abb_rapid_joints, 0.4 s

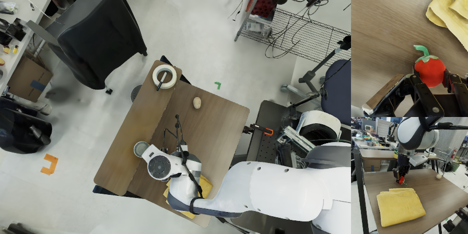R joints 21 62 -5 -79 6 142 -12, 681 204 26, 0 0 -100, -42 91 0, 38. Camera 643 166 949, 9 -21 -97, -92 -38 0
MoveAbsJ [20.7,62.2,-5.3,-79.0,6.2,141.6,-11.5], vmax, fine, tool0;
g_MoveTo 38.4;

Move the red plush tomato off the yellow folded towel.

MoveAbsJ [20.5,62.3,-5.3,-79.0,6.3,141.7,-11.8], vmax, fine, tool0;
g_MoveTo 0.0;
